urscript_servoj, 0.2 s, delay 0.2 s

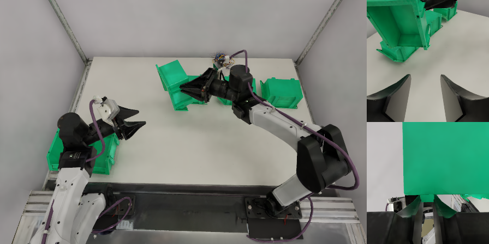R joints 29 93 62 21 -36 82, 346 25 277, 43 90 -12, -1 -13 -99, 16. L joints 3 40 27 13 59 3, 241 175 250, 56 -83 -4, -83 -56 -4, 46. Camera -115 16 851, 49 2 -87, 2 -100 -1
servoj([0.5005, 1.6226, 1.0880, 0.3684, -0.6309, 1.4264]) # right
rq_move(209) # right
servoj([0.0498, 0.6900, 0.4656, 0.2241, 1.0327, 0.0486]) # left
rq_move(122) # left

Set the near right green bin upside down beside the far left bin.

servoj([0.2480, 1.3624, 1.0845, -0.3877, -0.6240, 0.7228]) # right
rq_move(255) # right
servoj([0.0481, 0.7114, 0.7313, -0.6811, 0.4940, 0.2345]) # left
rq_move(123) # left
